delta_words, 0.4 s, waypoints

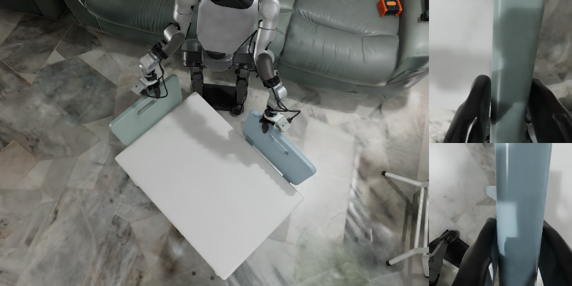R 273 1493 582, -3 95 -31, -73 -23 -64, 27. L -212 1479 734, 7 97 -23, -69 21 70, 26. Camera 2115, 3 94 33, 100 -3 0

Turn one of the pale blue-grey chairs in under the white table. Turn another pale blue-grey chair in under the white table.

R left 1 up 1 near 2 tipaway 0 open 35 L right 4 near 5 tipnear 1 open 36
